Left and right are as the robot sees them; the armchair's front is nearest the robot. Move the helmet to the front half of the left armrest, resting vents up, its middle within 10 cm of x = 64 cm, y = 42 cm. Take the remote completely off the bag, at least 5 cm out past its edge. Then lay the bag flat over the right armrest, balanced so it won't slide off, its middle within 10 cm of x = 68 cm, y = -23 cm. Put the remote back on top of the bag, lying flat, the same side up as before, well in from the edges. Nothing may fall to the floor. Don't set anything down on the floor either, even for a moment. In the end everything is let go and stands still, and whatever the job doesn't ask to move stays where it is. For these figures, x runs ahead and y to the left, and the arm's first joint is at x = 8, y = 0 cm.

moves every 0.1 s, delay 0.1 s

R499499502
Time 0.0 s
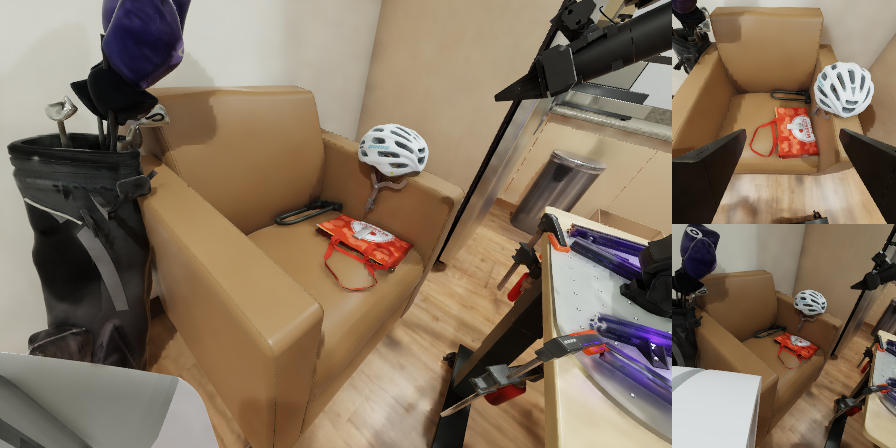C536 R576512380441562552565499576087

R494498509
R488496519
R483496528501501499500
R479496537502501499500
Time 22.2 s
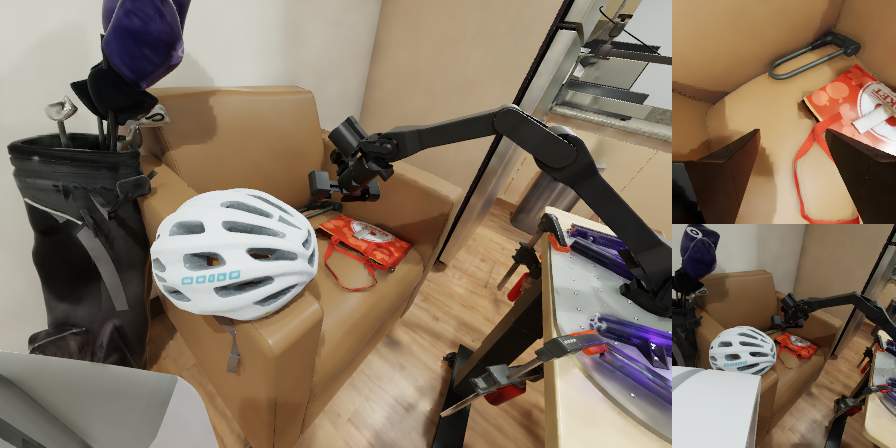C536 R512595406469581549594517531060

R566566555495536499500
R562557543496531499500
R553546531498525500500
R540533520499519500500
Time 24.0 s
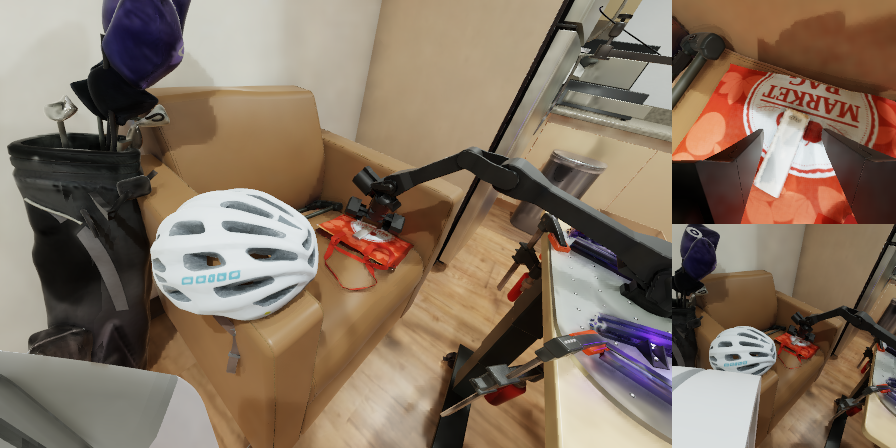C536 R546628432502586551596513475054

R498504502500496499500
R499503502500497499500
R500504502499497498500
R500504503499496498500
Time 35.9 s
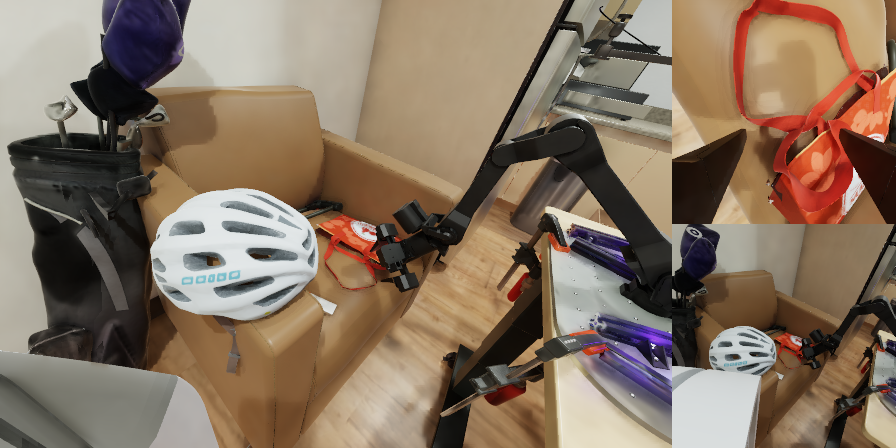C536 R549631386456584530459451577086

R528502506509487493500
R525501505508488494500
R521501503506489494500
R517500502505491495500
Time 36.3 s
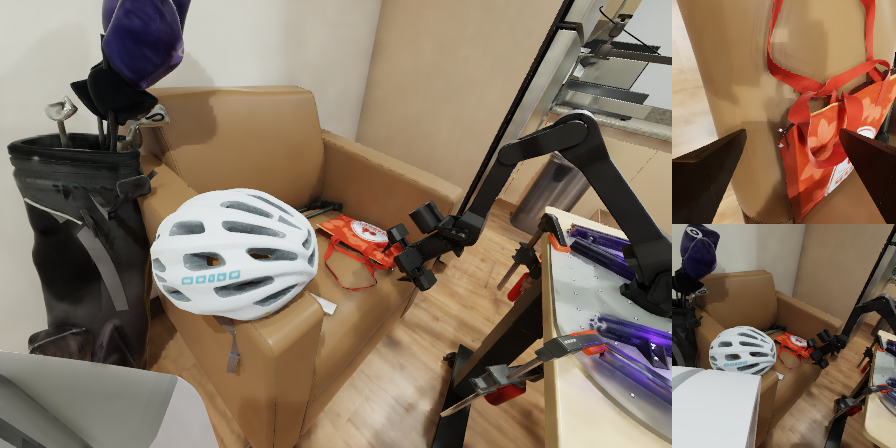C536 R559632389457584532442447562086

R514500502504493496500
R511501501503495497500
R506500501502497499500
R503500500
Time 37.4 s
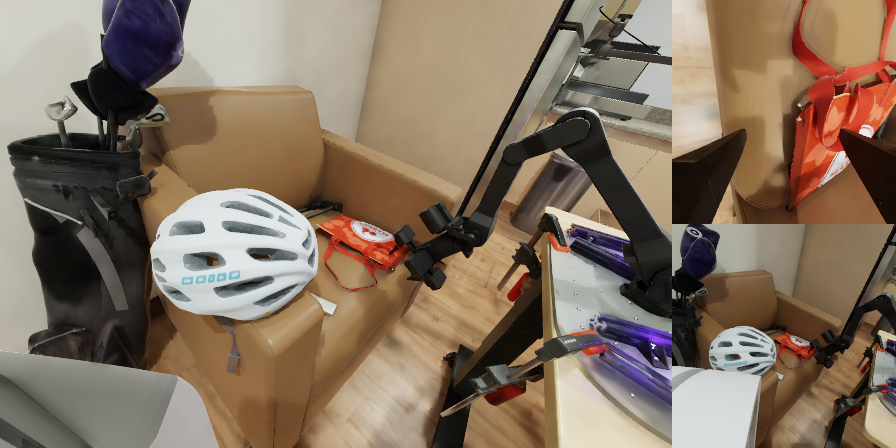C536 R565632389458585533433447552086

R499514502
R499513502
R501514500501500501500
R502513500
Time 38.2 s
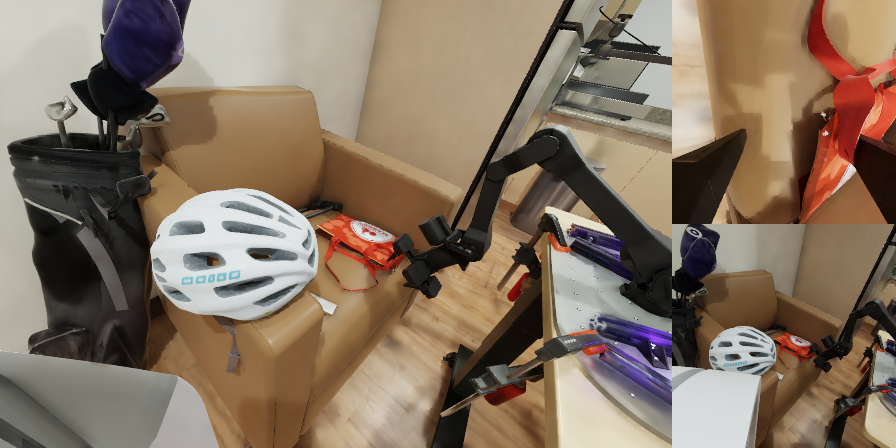C536 R565640389453581536436441549086

R512510489503500503500
R512509490503500503500
R512509490503500503500
R512508490503500503500
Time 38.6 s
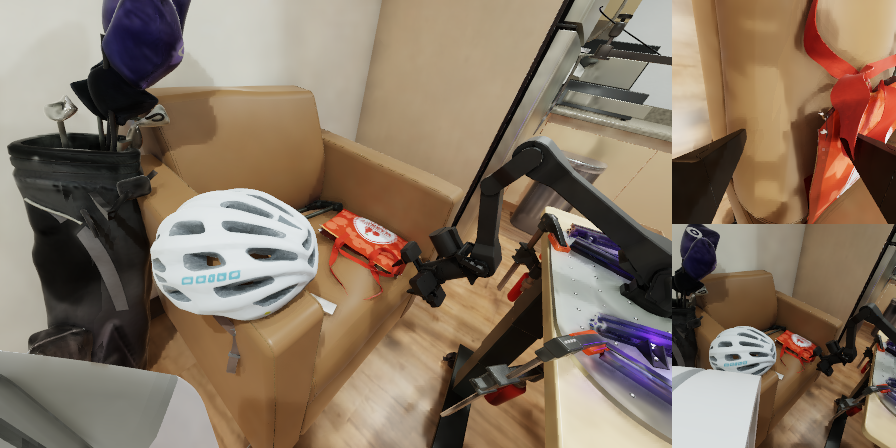C536 R569642386449576540440435546086

R512508491502500504500
R511508491502500504500
R506500495503500505500
R500492499505500505500
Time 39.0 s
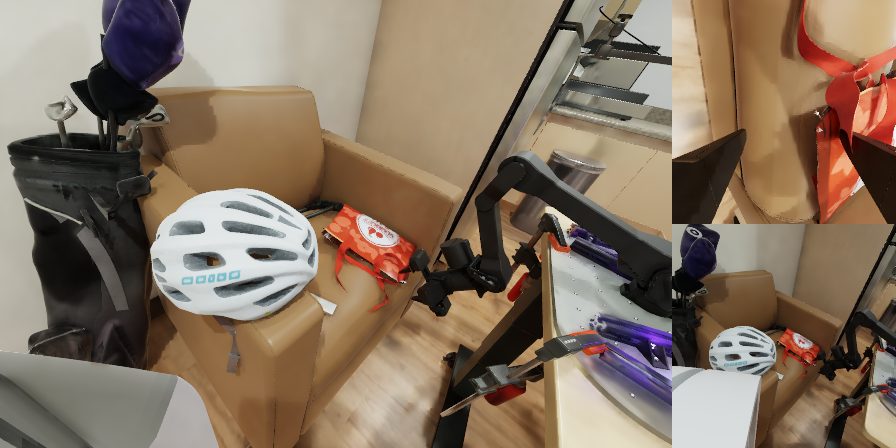C536 R573645382444571543444430543086

R497488503505500505500
R495489505504500505500
R494492505503500504500
R494495506503500503500
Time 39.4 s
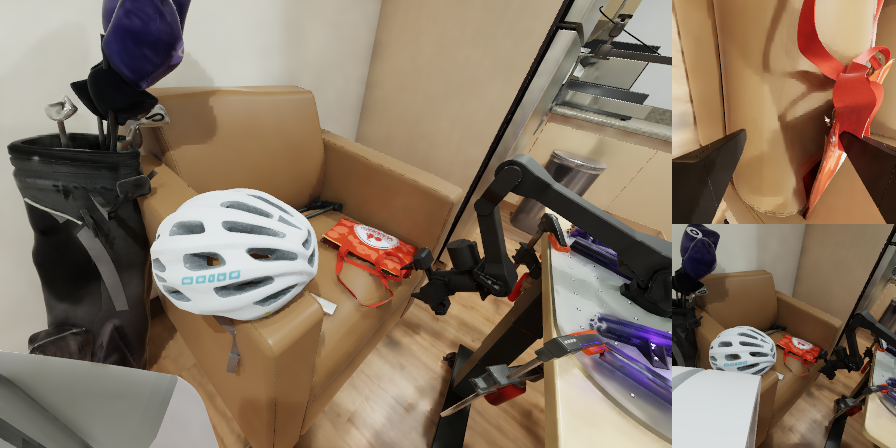C536 R572641383440565547448424539086

R494497505
R495498504501500502500
R496498504
R496498504501500502500
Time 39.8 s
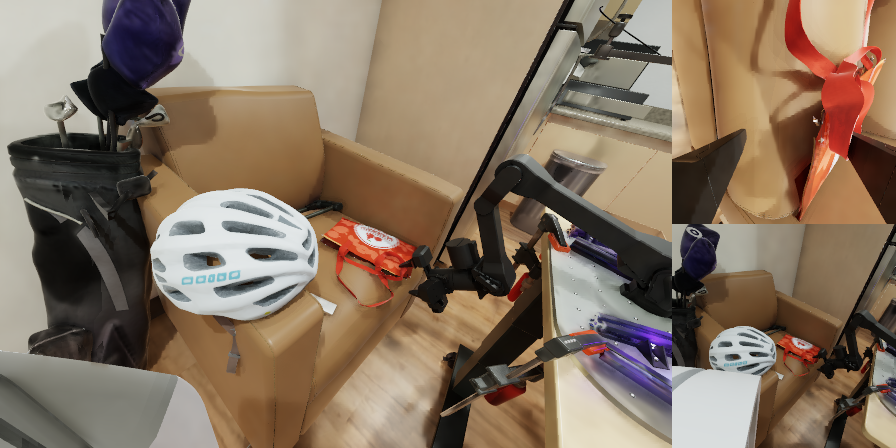C536 R571640385438562548450422537086

R496498503
R496498503501500501500
R496499503
R496498504501500501500
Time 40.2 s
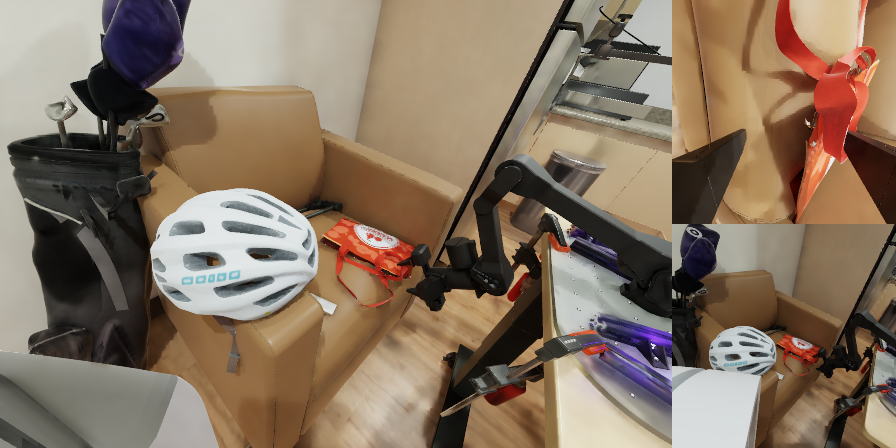C536 R569639386437561548451421536086

R497498504501500502500
R497498504
R497498503501501501500
R496499503501501501500
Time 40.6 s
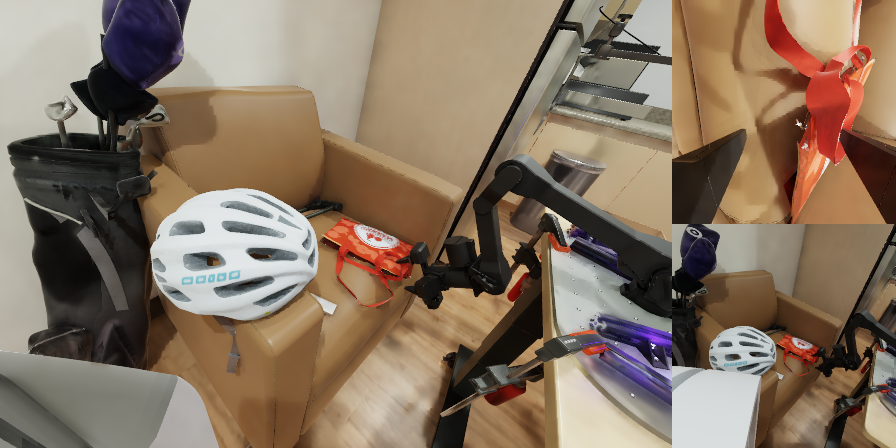C536 R568639387436559549453420536086

R496499503501500501500
R496498503502500502500
R498499503
R499499502
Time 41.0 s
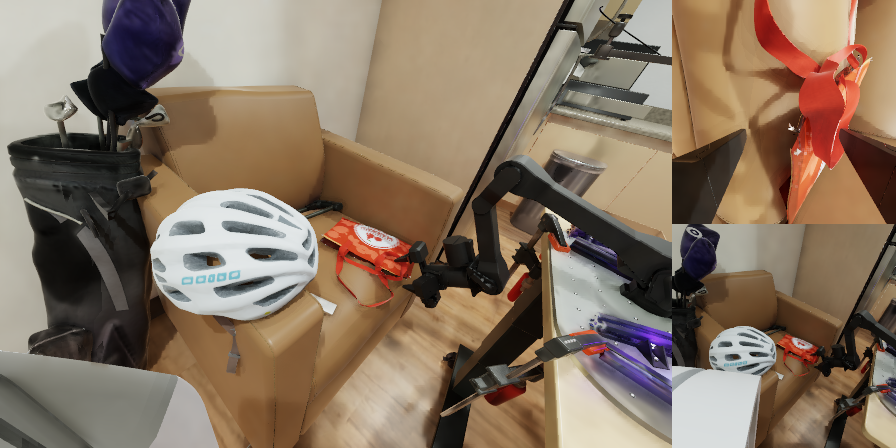C536 R567638388435557550454418534086

hold
hold
hold
R500500500500500500460
R500500500500500500460
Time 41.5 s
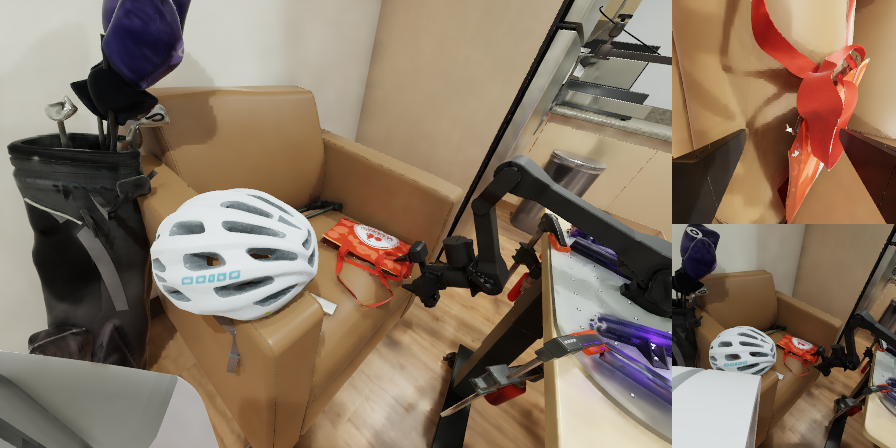C536 R566638388435557551454418534079

R500500500500500500460
R500500500500500500460
R500500500500500500460
R499500500500500500460
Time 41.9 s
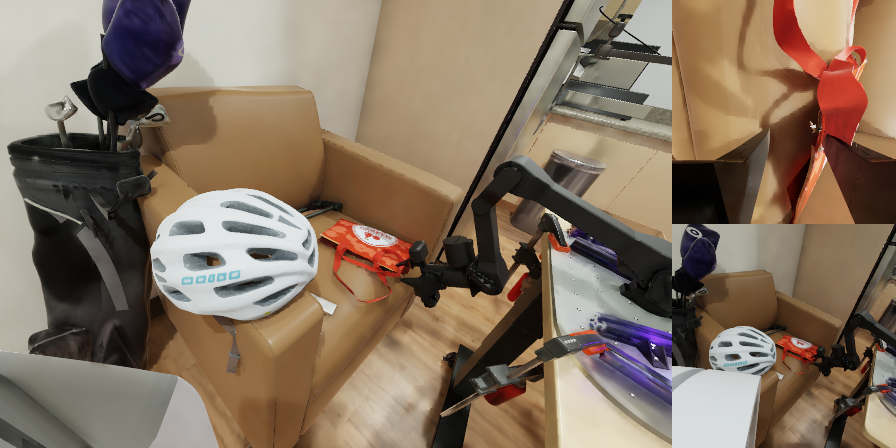C536 R566638388435557551454418534043

R500500500500500500460
R500500501500500500460
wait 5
R499482500
R496462501
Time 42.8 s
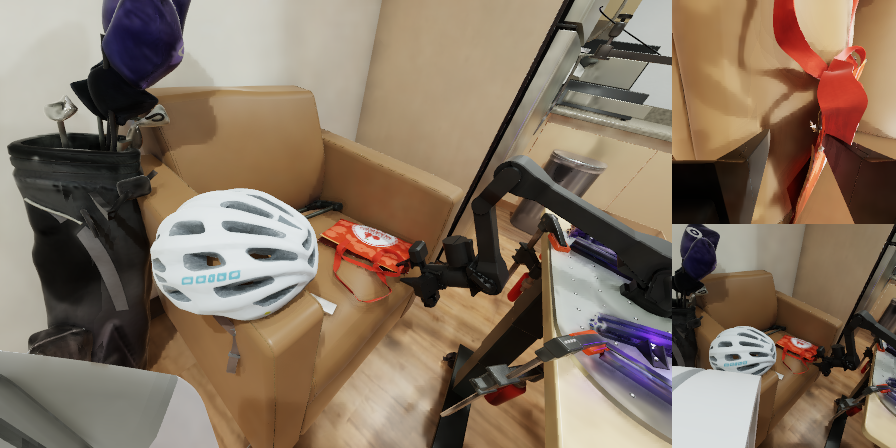C536 R566637389435557551454418534042

R495452501
R495451503500500500460
R493449506501501501462
R492448508501501501462
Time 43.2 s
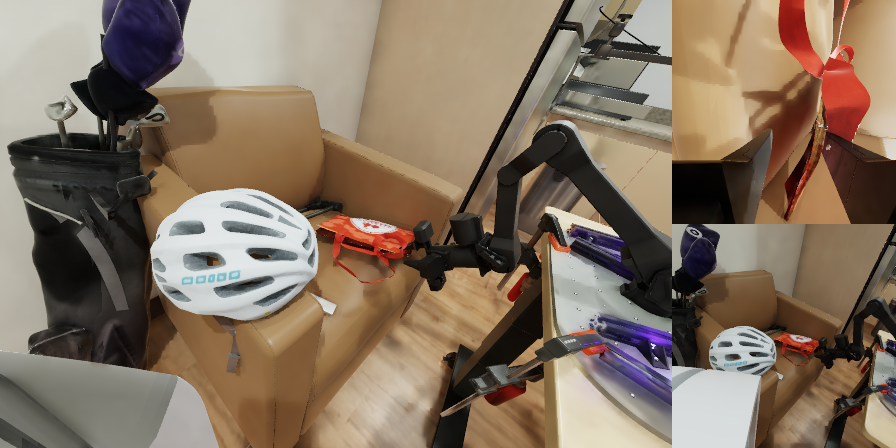C536 R564619389435557550454418534038

R491447509501501501463
R491446509501501501490
R491446509
R491445509500502501490
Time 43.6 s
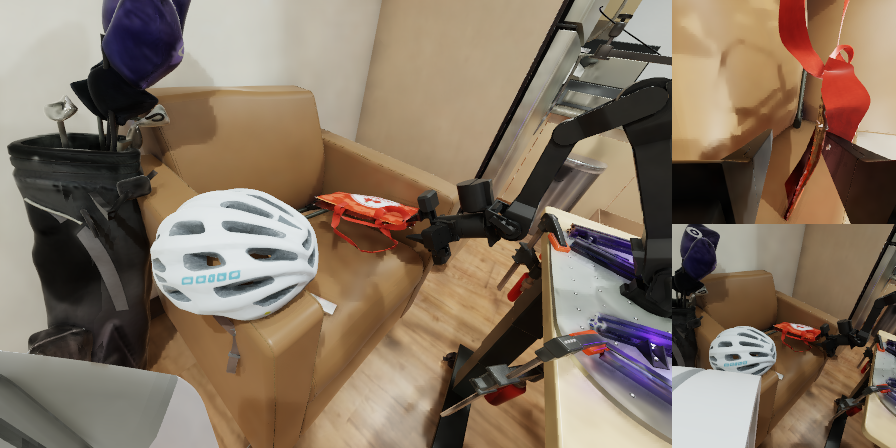C536 R560598393435556552455417534038

R490445510501502502490
R490445510
R490445510
R490445509501501501490
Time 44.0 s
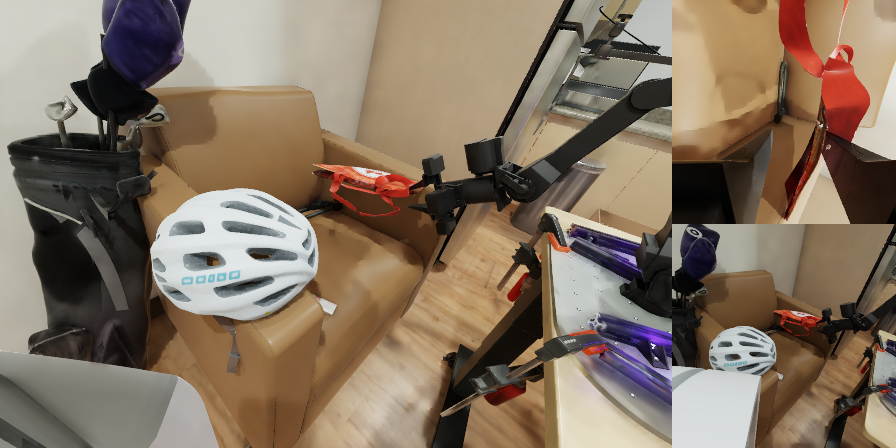C536 R556576397435555553457416534038

R494466506
R498488502
hold
hold
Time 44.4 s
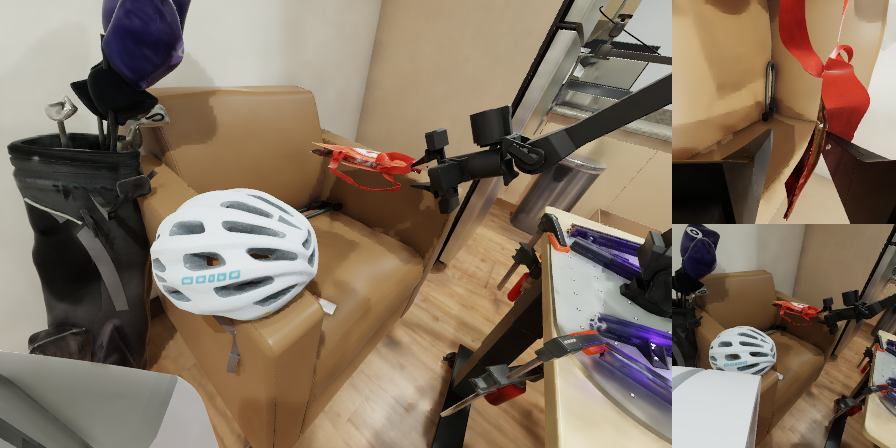C536 R554565399435554554458416534038

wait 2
R504503510502503500490
R516511534506510499490
R533520559510518498490
R547525569512522496490
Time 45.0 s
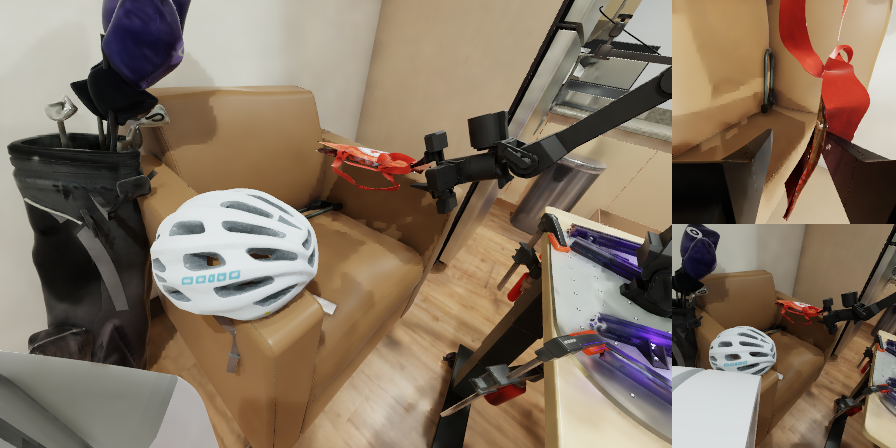C536 R558568407441551562461414534038

R550524561511521496490
R538517540508514497490
R516507516504506499490
R503501503
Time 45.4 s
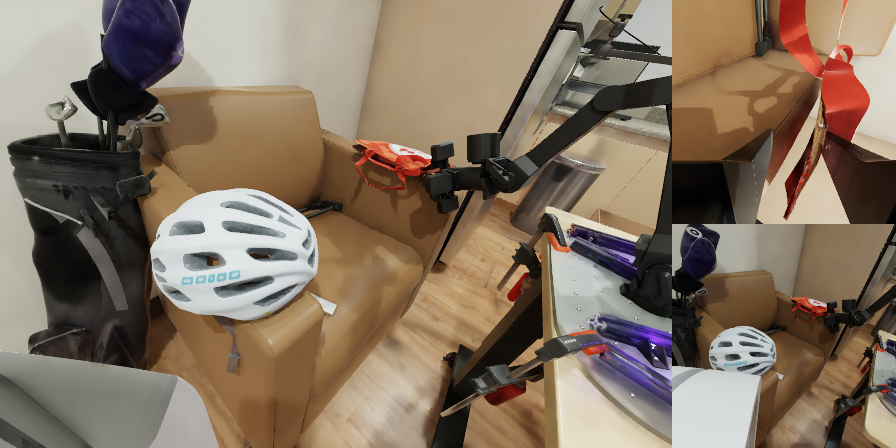C536 R575577428460544581465412531037

hold
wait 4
R500502500
R500504500
R500505500
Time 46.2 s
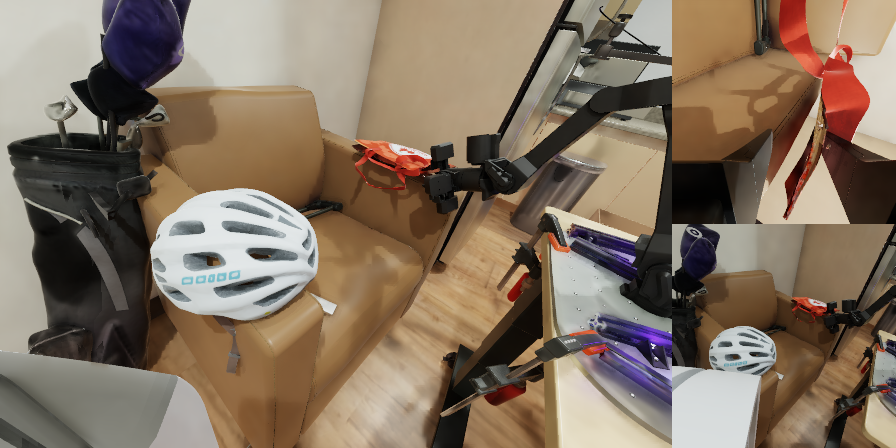C536 R574577428460544581465412531037

R500504500
R500504499
R500504500
R500504500
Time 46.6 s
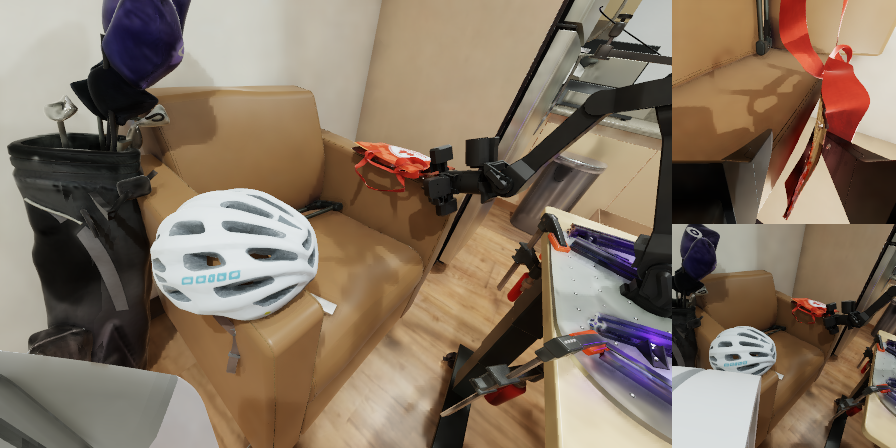C536 R574579428460544581465412531037

R500504500
R500504500
R500504500
R499504500
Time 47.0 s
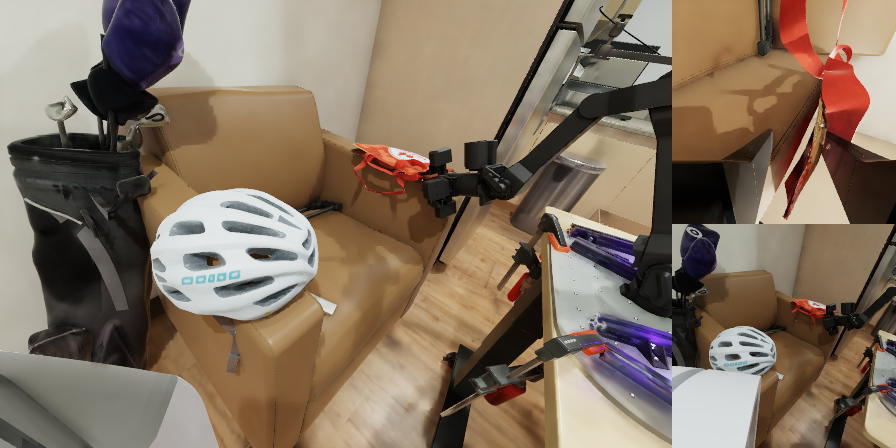C536 R575581428460544581465412531037

R500505500
R500505500
R500504500
R500503500
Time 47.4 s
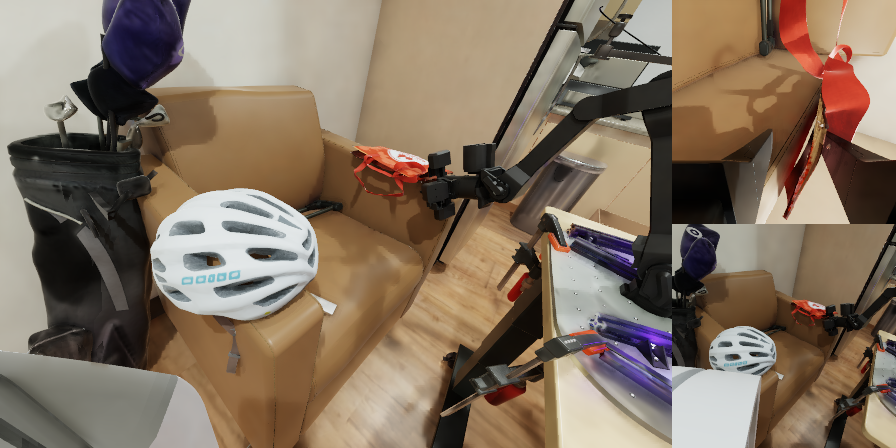C536 R575582428460544581465412531037

R500504500
R500504500
R500506500
R500506500
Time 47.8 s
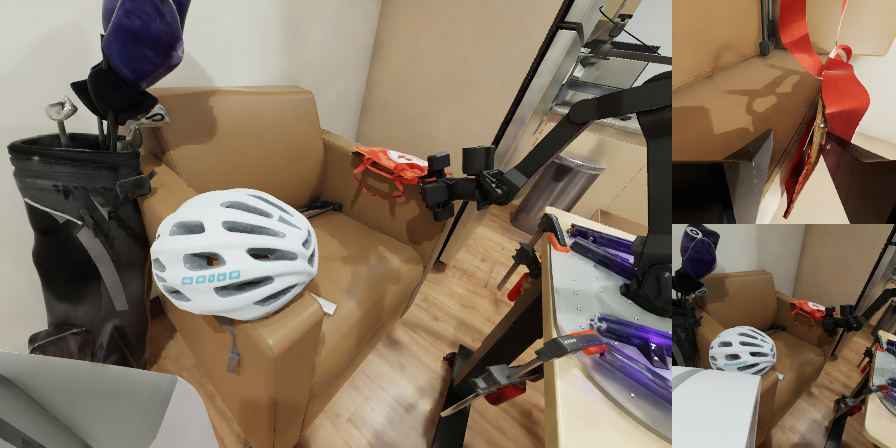C536 R574583428460543581465411530037

R500500500
R500500500
hold
R499502499
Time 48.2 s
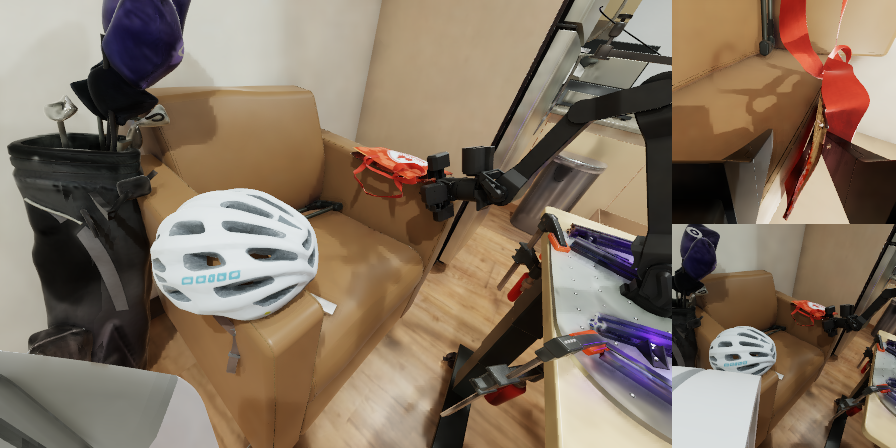C536 R574583428460543581465411530037

hold
R501501500500500500540
R500501500500500500540
R500501500500500500538
R501502500500500500516
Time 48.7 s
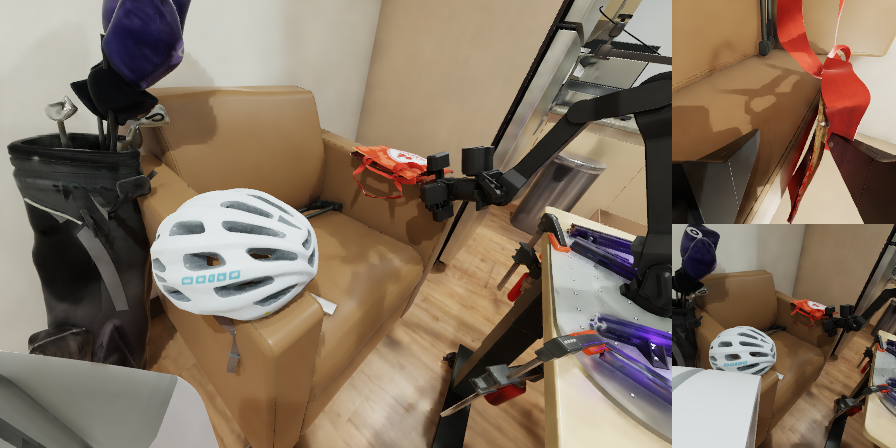C536 R574583428460543581465411529061

hold
hold
hold
hold
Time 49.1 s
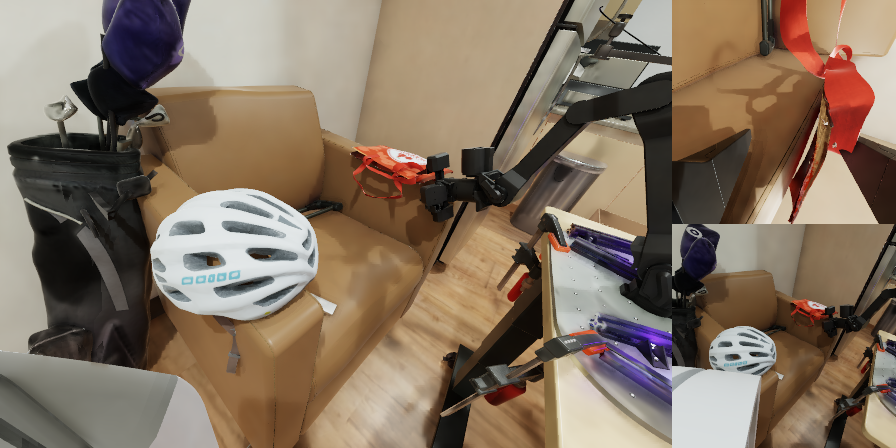C536 R574584428460543581465411530078

hold
R501499494
R501499489
R501499487
R501499489
R501500489
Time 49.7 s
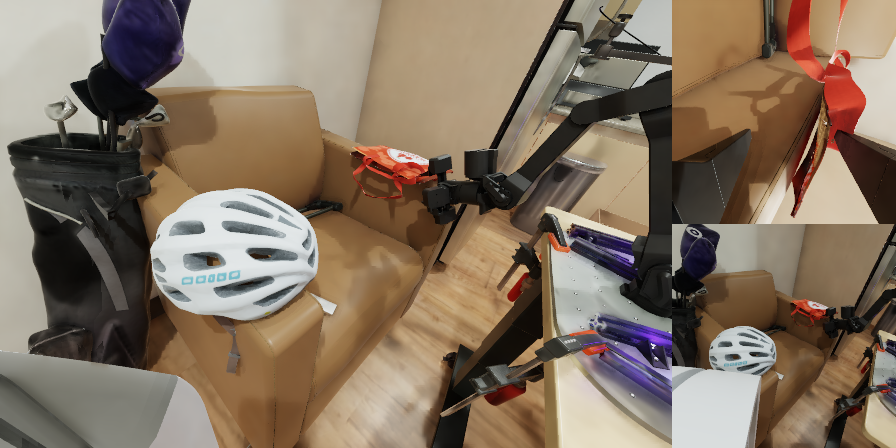C536 R575584425460543581465411529078

R501500490
R501499493
R501499494
R501499494
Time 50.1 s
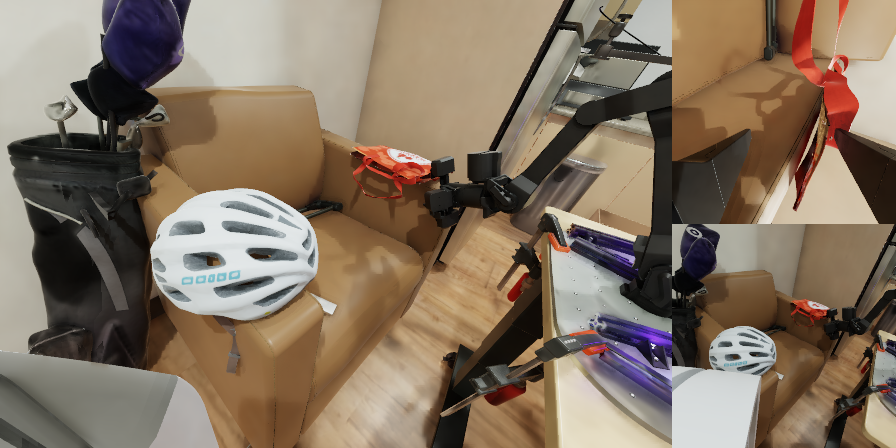C536 R575584421460543581465411529078

R500499494
R501499495
R500499495
R500498495
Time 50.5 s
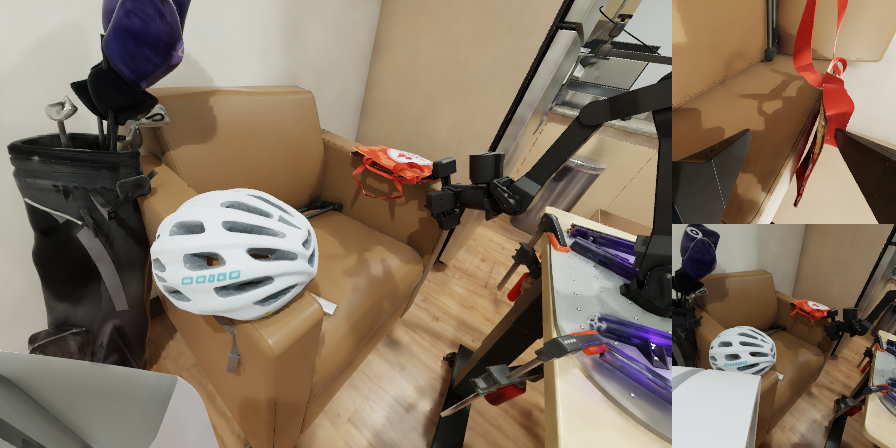C536 R575583418460543581465411529078

R500499495
R501499495
R501499496
R501499496
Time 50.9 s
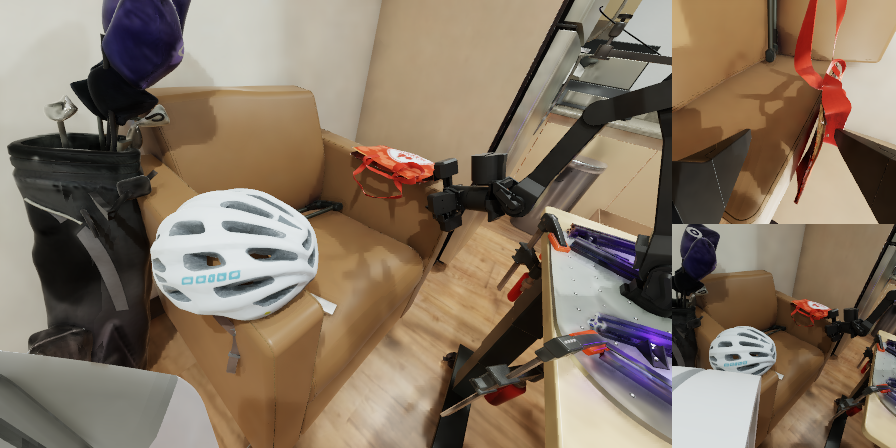C536 R576583417460543581465411529078

R500499495
R500500495
R500499496
R501500496
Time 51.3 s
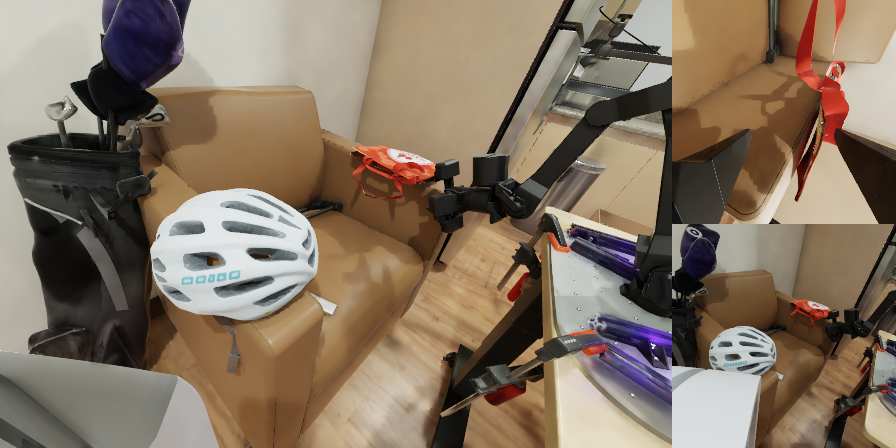C536 R576583415460543581465411529078

R500499497
R500499498
hold
hold
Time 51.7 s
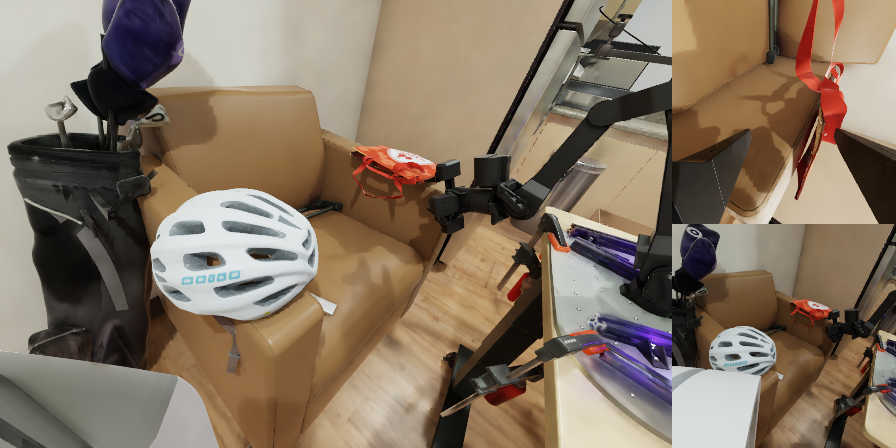C536 R576583414460542581465411529078

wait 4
R498501500
R494502499498500502500
R489504499496501504500
R482507497494501506500
R477511495493501508500
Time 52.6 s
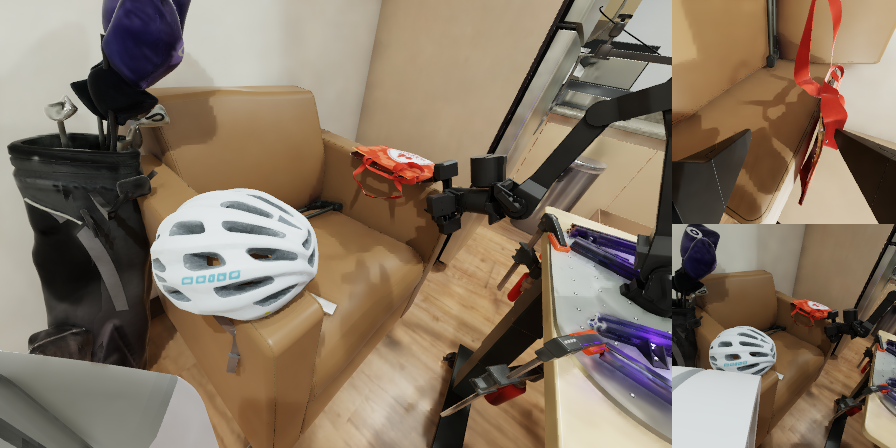C536 R573584413459544580469411533078

R472512494491502510500
R468515491489502512500
R464516488488502513500
R461519485487503513500
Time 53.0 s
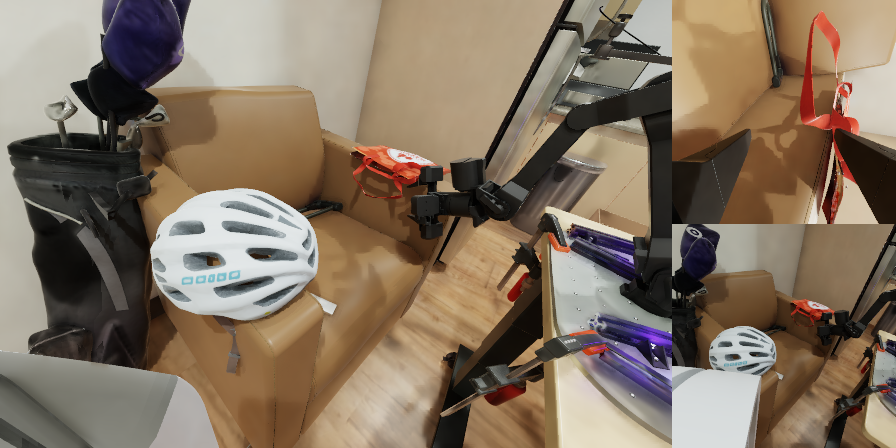C536 R561589410455548575483413545078

R459520483486504513500
R458522480484504513500
R457523476483505513500
R456524473483506513500
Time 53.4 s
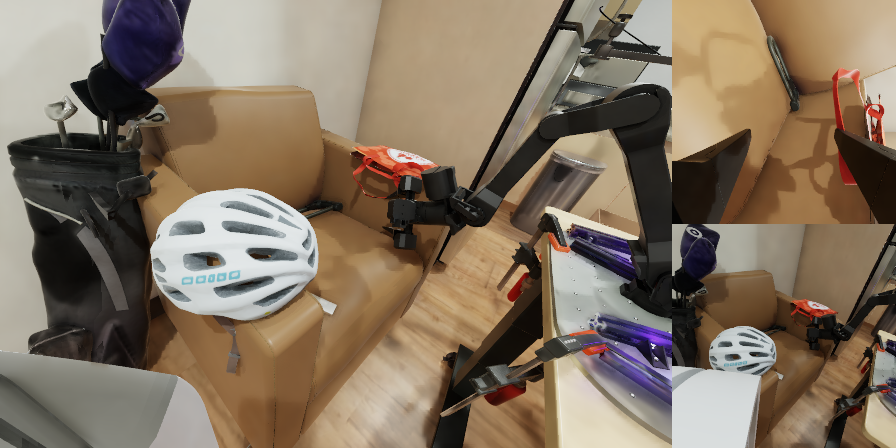C536 R547596404450553569498420560078

R457525469483506513500
R459525467483506513500
R461526465483507511500
R463526463483507510500
